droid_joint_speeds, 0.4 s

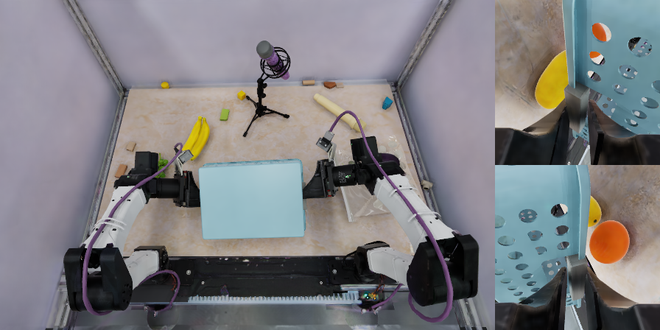R joints 9 66 44 -37 -63 1, 186 -122 176, 8 92 -38, 49 -37 -79, 17. L joints 0 63 38 -43 61 6, 178 160 141, 17 -87 -46, -40 -49 78, 18. Camera -159 13 964, 48 3 -87, 0 -100 -3

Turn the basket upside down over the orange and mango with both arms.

[-0.03, 0.16, -0.22, 0.09, -0.02, 0.23, 0.89, 0.02, -0.01, -0.31, 0.21, -0.01, -0.38, 0.88]
